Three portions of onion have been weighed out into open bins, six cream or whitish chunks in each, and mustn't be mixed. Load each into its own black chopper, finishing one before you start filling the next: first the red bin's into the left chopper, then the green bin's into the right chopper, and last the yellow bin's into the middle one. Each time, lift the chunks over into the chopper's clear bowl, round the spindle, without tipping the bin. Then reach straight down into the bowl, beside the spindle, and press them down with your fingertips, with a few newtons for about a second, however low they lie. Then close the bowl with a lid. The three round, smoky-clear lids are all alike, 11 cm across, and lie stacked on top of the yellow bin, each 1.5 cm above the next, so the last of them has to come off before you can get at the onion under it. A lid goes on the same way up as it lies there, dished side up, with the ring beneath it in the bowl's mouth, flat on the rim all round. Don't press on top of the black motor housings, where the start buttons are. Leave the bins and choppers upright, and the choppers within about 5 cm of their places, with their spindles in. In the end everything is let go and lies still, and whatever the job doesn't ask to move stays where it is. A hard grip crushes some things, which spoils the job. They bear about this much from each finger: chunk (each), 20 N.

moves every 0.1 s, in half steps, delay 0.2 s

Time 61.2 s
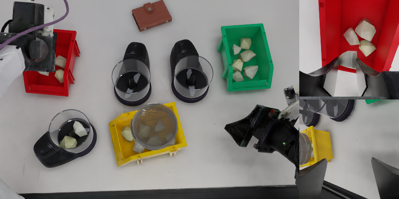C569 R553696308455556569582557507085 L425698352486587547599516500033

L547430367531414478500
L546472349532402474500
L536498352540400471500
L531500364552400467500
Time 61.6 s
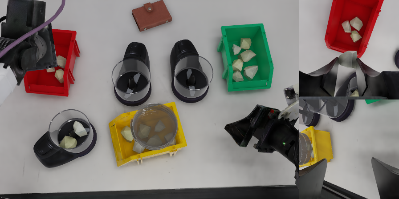C569 R553696308455556569582557507085 L433678341480579558597507524033

L524508377560408472500
L519512389564414474500
L505526418553428489500
L492538439538440502500
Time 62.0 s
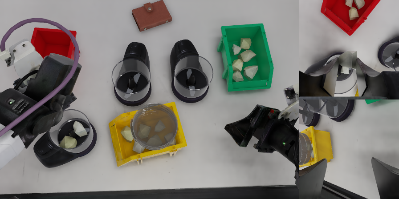C569 R553696308455556569582557507085 L443679319469571563581484557033

L476536466523456514500
L467530484513470519500
L464514492509480517500
L468502494507490516500
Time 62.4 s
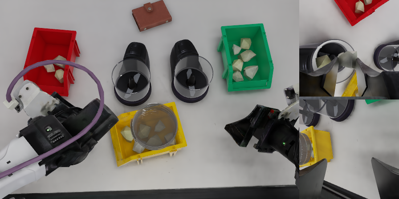C569 R553696308455556569582557507085 L448686310457563564565472571033

L472496492505494516500
L474498492501496516500
L475498490501498516500
L474498492501498516500
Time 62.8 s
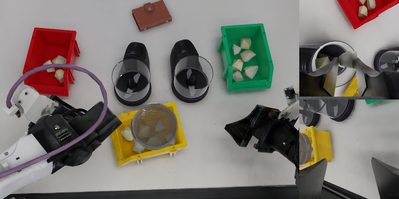C569 R553696308455556569582557507085 L447687310453561563561470574033

L478498493501500514500
L484498495499500512500
L492498497500500506500
hold
